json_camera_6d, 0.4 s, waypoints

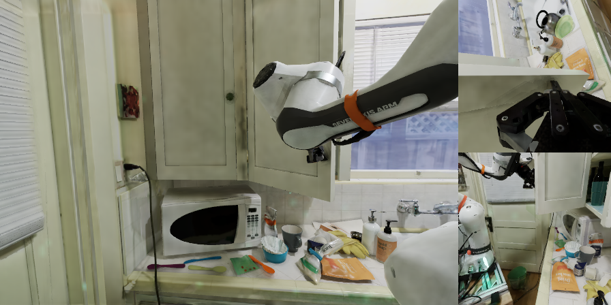R 289 15 651, 62 53 57, -25 83 -50, 0. Camera 563, -2 -100 -9
{"arm": {"position": [0.289, 0.015, 0.651], "rotation": [0.743, -0.168, -0.648, -0.248, 0.830, -0.500], "gripper": 0.000}}

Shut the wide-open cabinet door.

{"arm": {"position": [0.332, -0.008, 0.703], "rotation": [0.747, -0.177, -0.641, -0.235, 0.831, -0.503], "gripper": 0.000}}
